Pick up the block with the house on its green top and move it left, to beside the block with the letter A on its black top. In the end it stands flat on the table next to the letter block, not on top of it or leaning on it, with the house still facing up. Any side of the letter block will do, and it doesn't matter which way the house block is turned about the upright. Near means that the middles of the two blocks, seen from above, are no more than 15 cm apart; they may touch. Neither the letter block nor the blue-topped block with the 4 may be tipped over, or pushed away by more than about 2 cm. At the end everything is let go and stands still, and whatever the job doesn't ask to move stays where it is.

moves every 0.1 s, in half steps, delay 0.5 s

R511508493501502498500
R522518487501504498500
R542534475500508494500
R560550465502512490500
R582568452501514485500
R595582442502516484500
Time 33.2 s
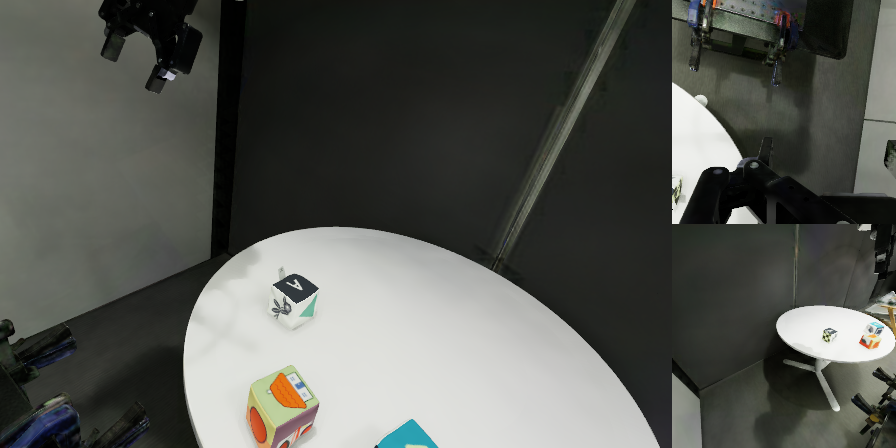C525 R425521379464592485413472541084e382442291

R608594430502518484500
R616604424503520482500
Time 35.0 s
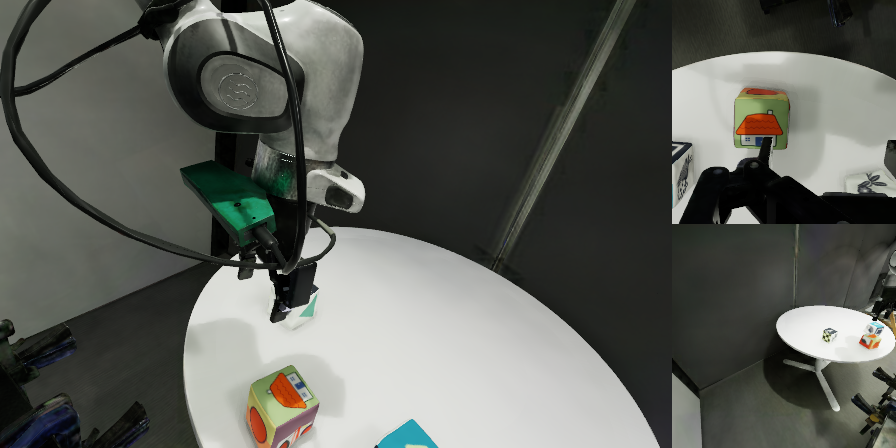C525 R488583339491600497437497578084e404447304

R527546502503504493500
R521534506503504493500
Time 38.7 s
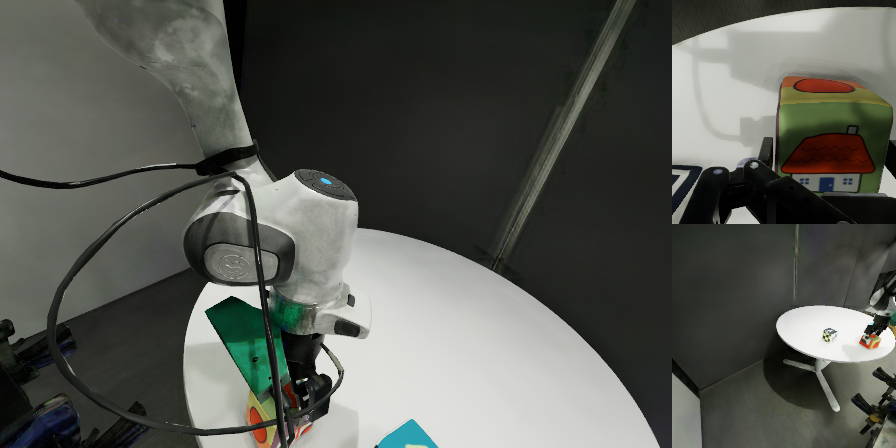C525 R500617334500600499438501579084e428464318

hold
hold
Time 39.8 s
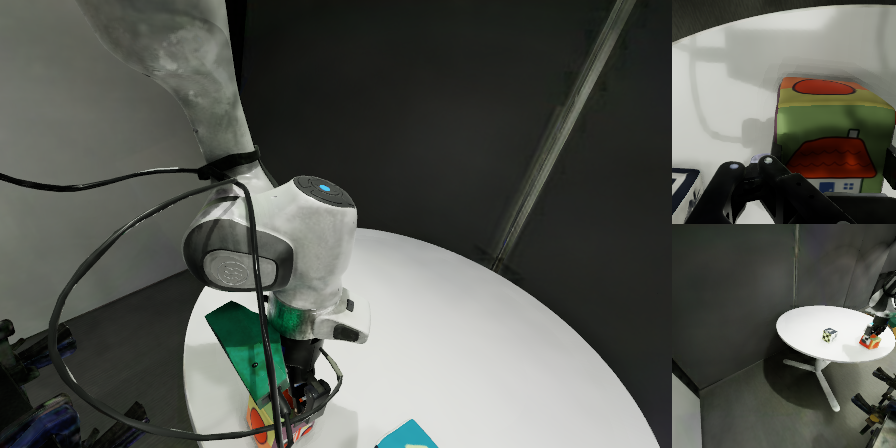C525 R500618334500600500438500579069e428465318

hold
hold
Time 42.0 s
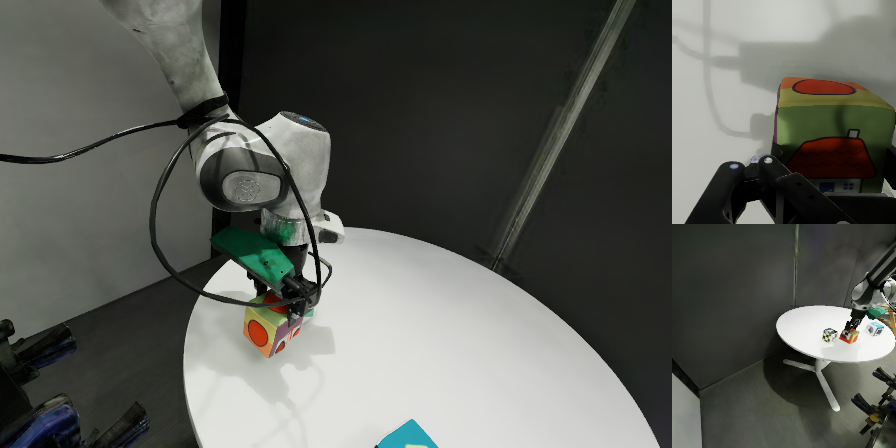C525 R490609368499600501420499560069e419462326

R511524504
R511516506
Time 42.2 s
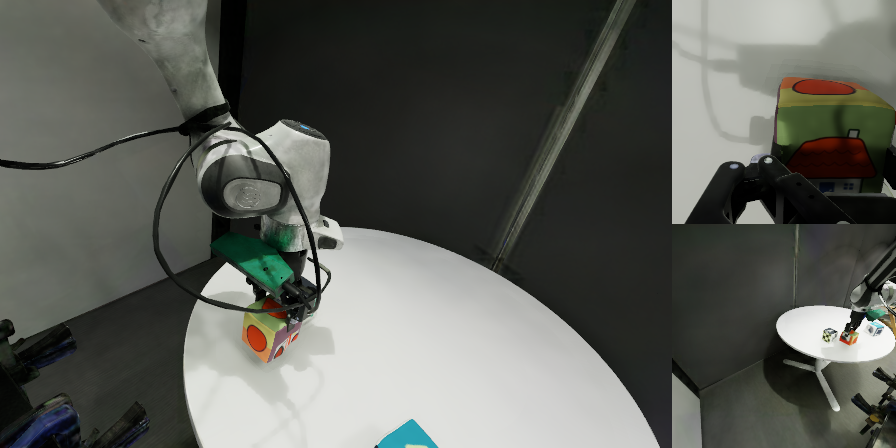C525 R490611368499600501419499559069e420463327

R511510506
R509506505
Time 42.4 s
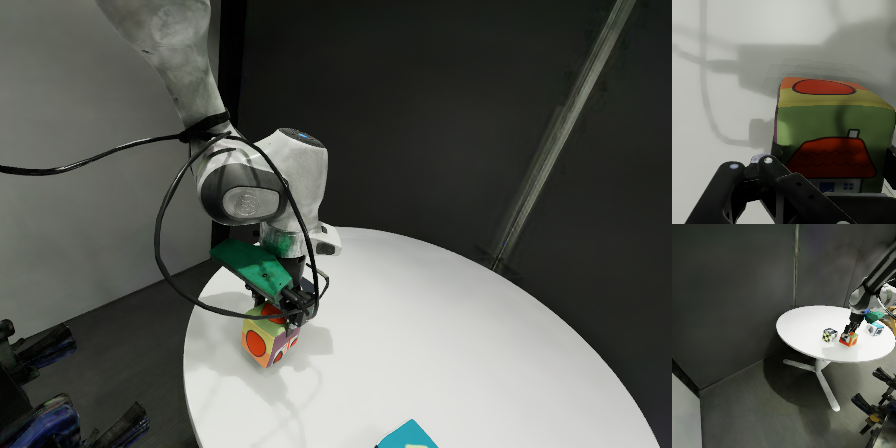C525 R490614368499600500419500559069e421465328

R509504505
R507502505
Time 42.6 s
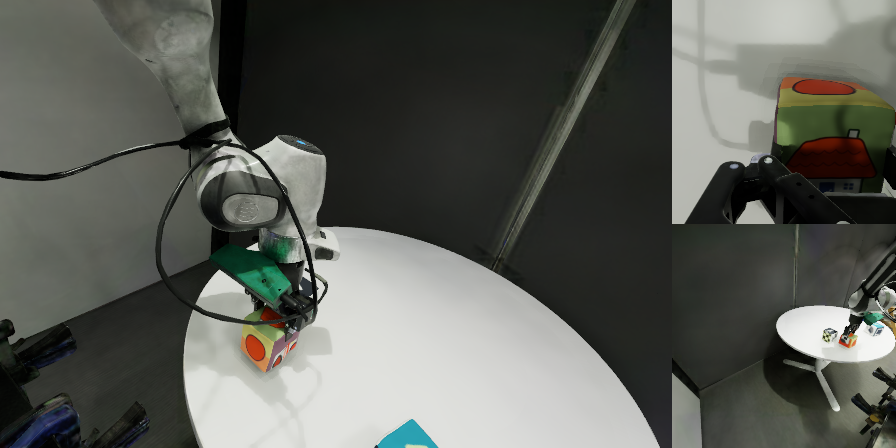C525 R490617368499600499419500559069e422466329

R507502505
R507502505
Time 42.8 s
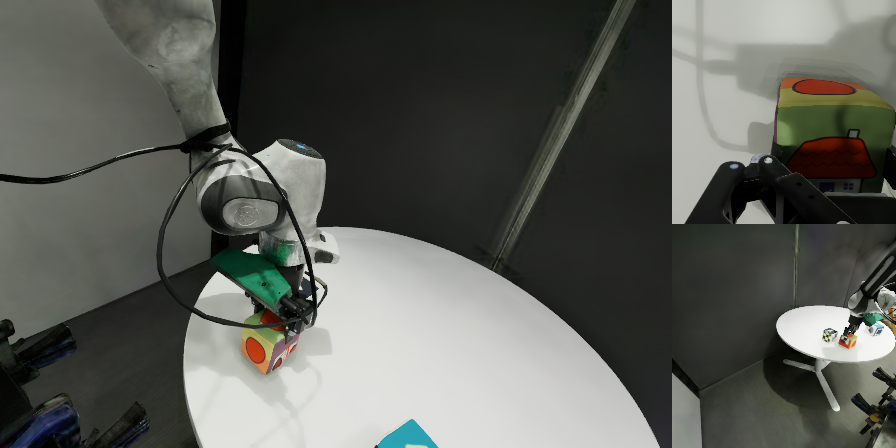C525 R490617368499600499419500559069e422467329

R505502504
hold
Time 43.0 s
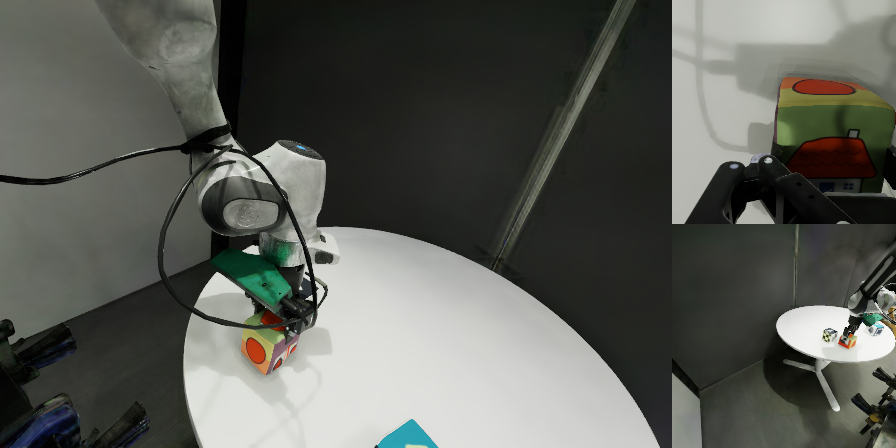C525 R490617368500600499419500559069e423467330

hold
hold
hold
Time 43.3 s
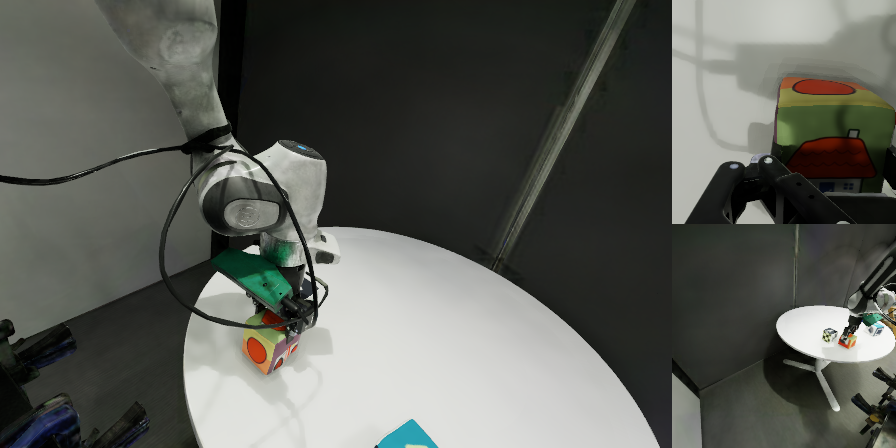C525 R491617368500600500420500560069e423467330

hold
hold
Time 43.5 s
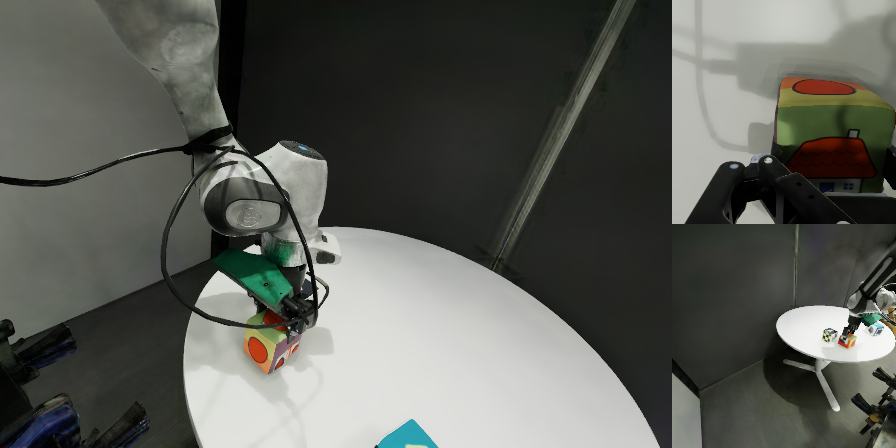C525 R491618369500600500420500560069e423468330

hold
hold
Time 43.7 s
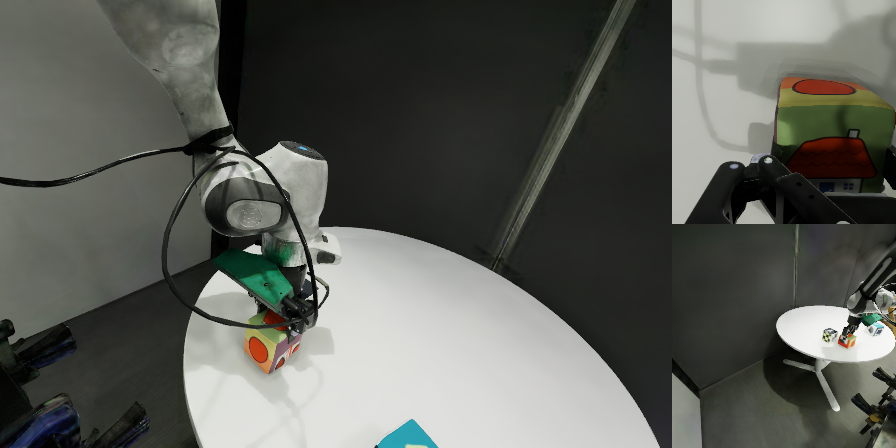C525 R491618369500600500420500561069e423468330

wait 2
R499498497500498500515
R499498497500498500515
R497498497500498500515
R497496497500498500510
R494490493
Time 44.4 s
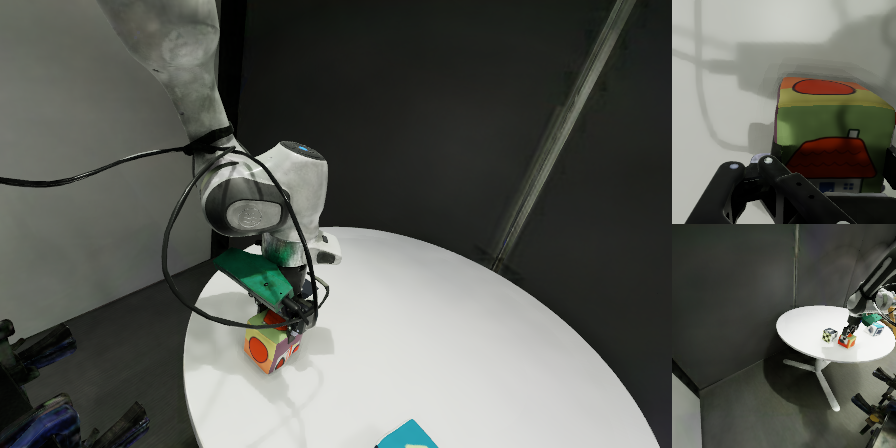C525 R491618369500600500420500561069e423468330

R492484493
R492468493
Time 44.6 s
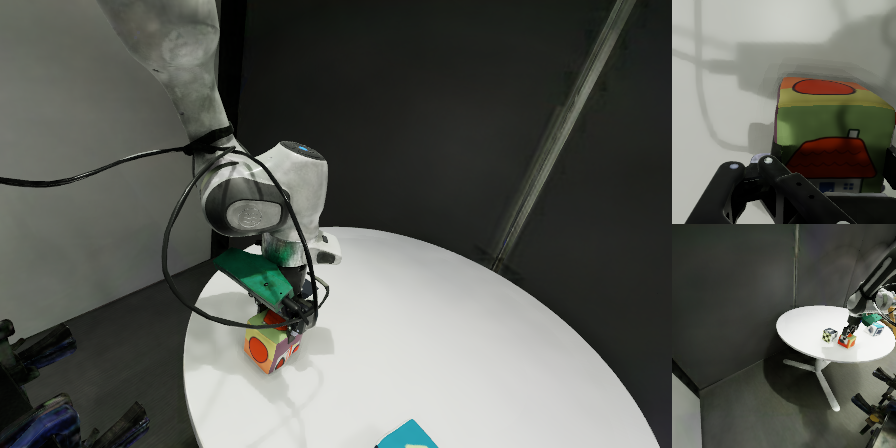C525 R491618369500600500420500560074e423468330

R492452493
R490428492
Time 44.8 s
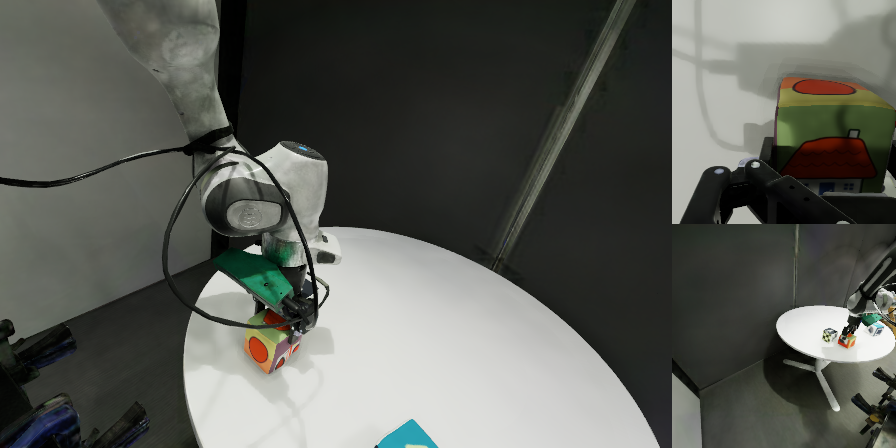C525 R491618369500600500420500560084e423468330

R487410489
R485402488
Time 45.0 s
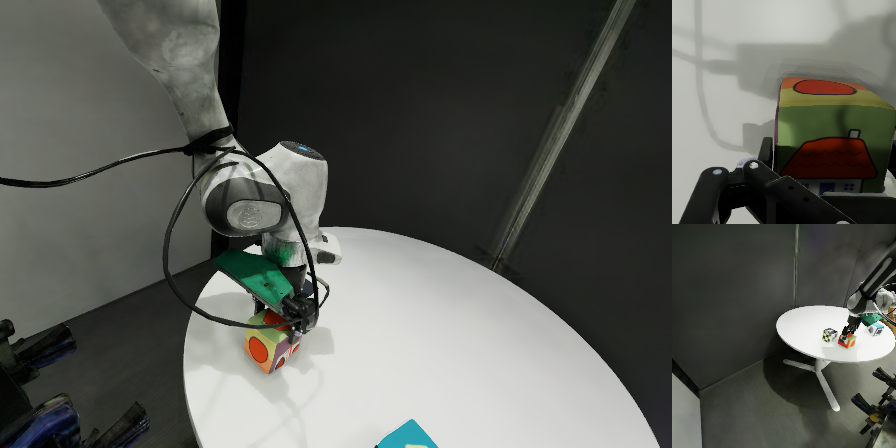C525 R491618369500600499420500560084e423468330

R481402488
R478420490
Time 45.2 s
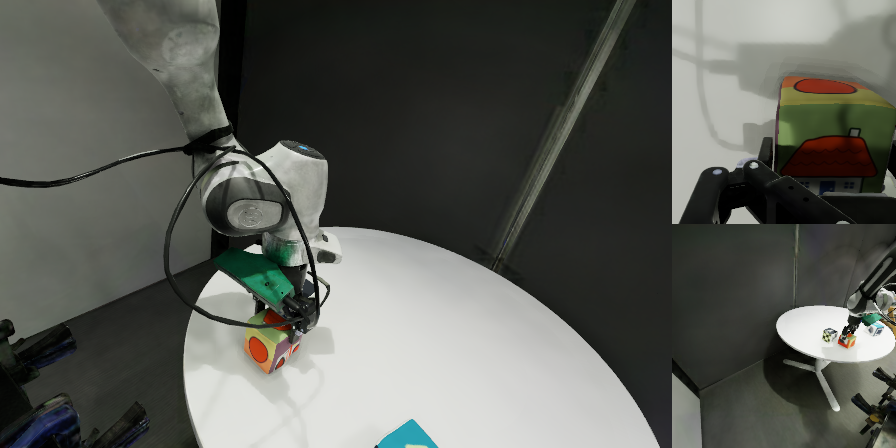C525 R492616369501600500420501560084e423467329

R476438491
R476462491
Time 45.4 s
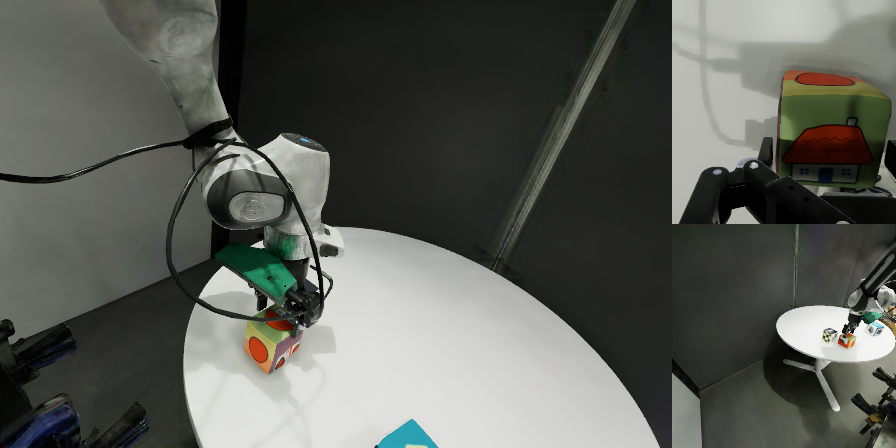C525 R493612369501600500419501559084e421465328

R478478490
R480488490
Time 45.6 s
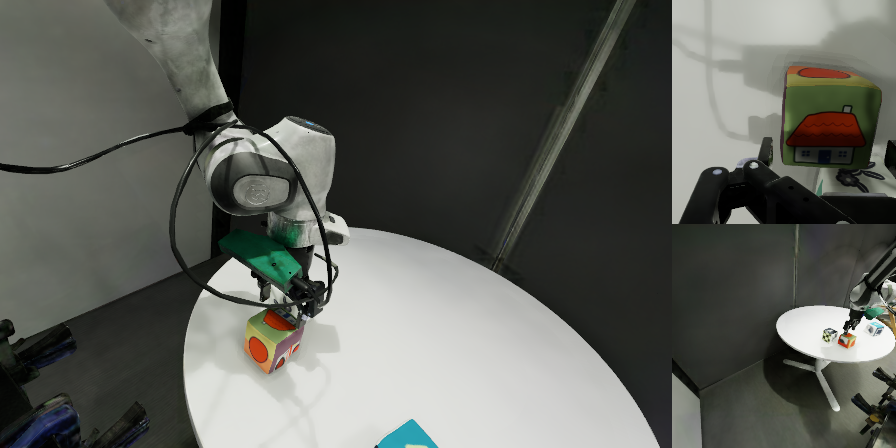C525 R493605369501600500419501559084e419461325

R482492491
R485492494
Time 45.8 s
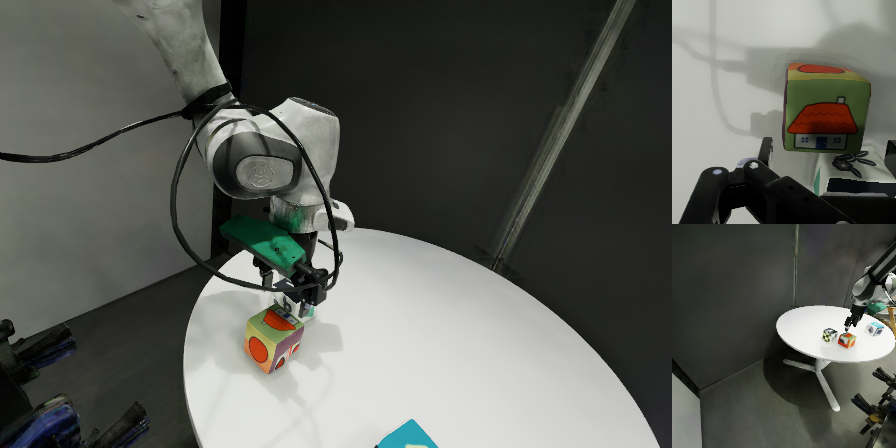C525 R493600369501600501419500559084e417459323

R490492498
R494492500
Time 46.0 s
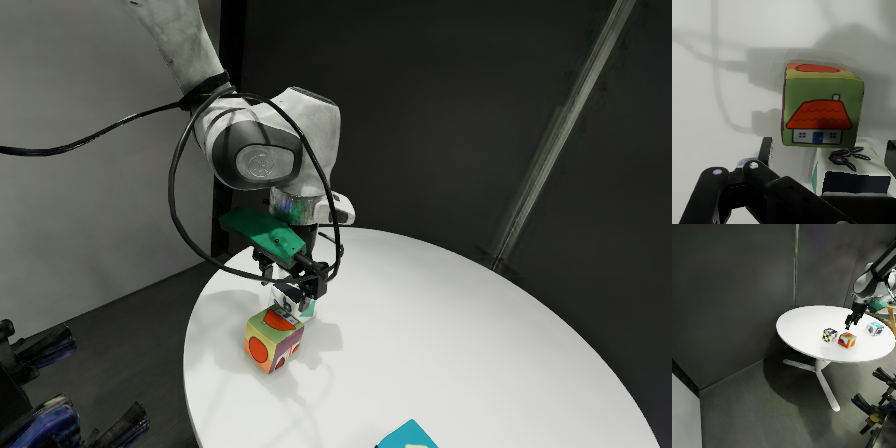C525 R492599369501600501419500559084e415458322

R498496499
hold
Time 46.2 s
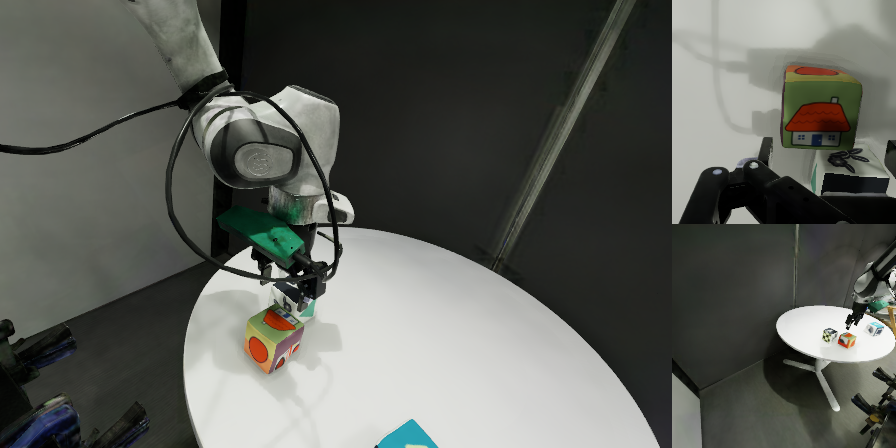C525 R492599368500600500420500559084e415458322

hold
hold
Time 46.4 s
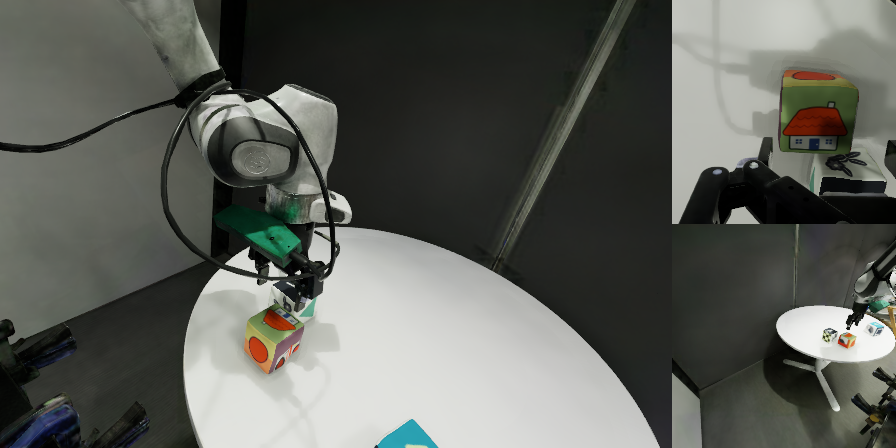C525 R491598368500600500420500560084e414457322

hold
hold
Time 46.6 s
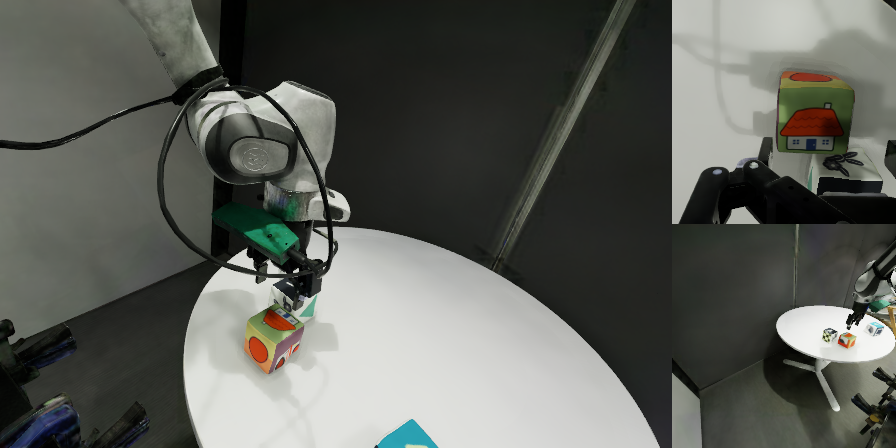C525 R490597368500600500420500560084e413457322

hold
hold
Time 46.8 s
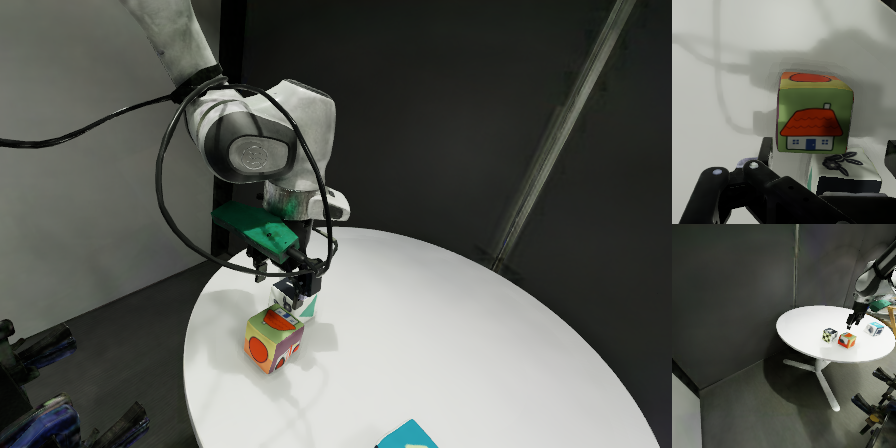C525 R490597368500600500420500560084e413456321

hold
hold
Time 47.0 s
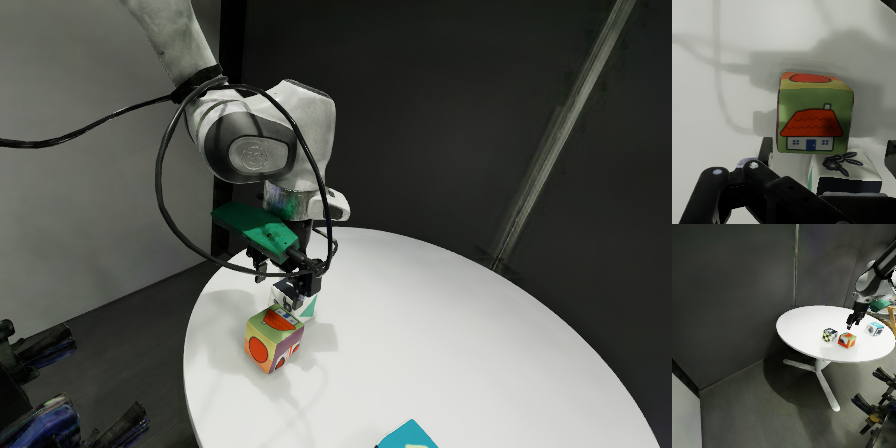C525 R490597368500600500420500560084e413456321

hold
hold
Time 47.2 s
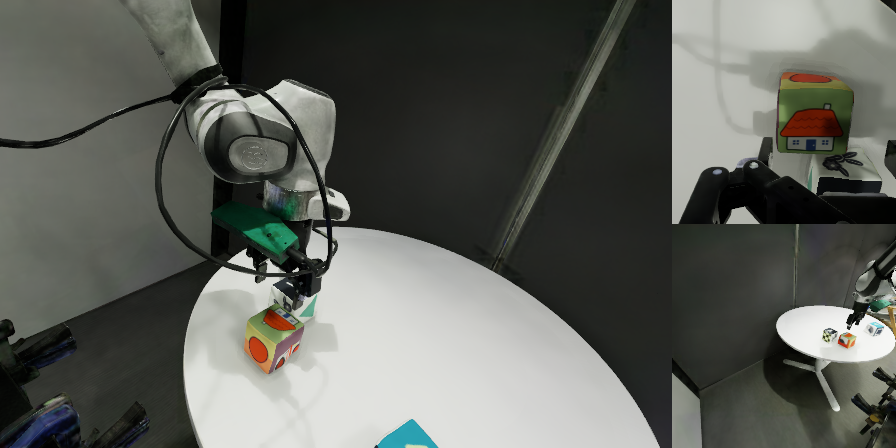C525 R490597368500600500420500560084e413456321

hold
hold
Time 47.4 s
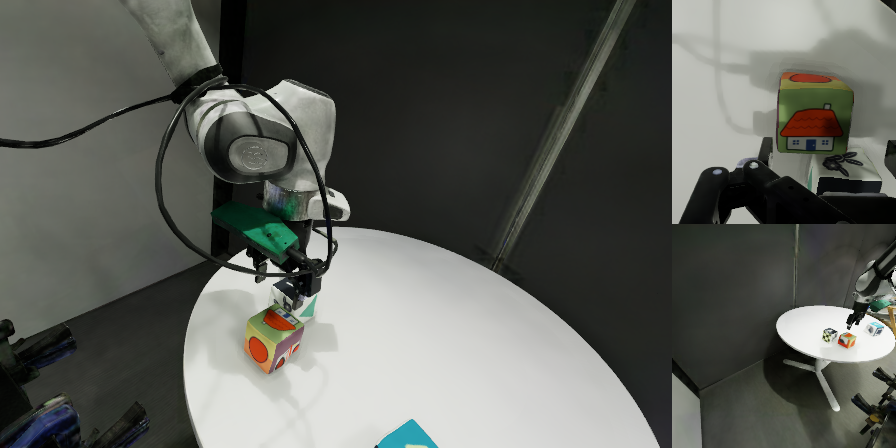C525 R490597368500600500420500560084e413456321

hold
hold
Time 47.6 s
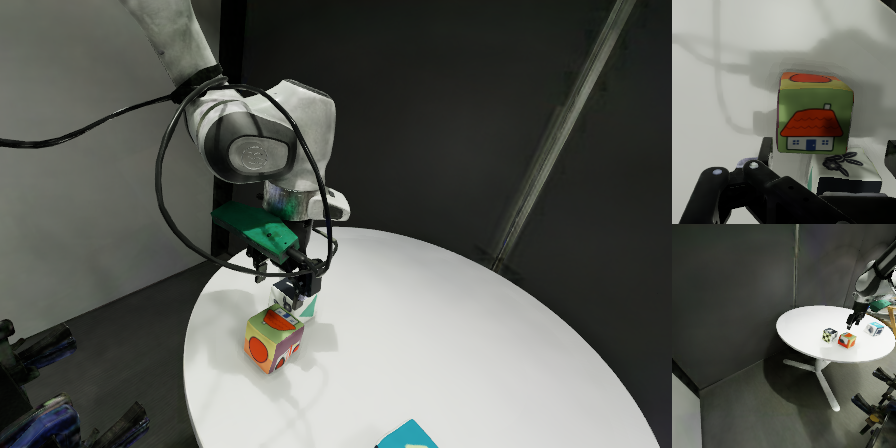C525 R490597368500600500420500560084e413456321

hold
hold
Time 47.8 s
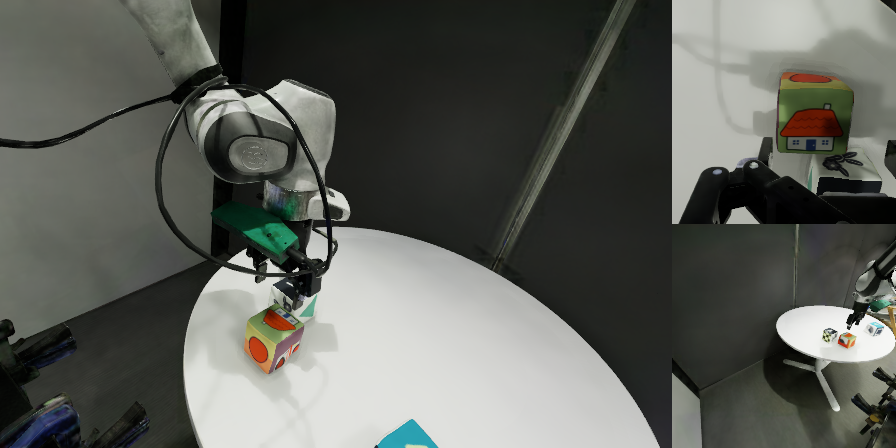C525 R490597368500600500420500560084e413456321

done
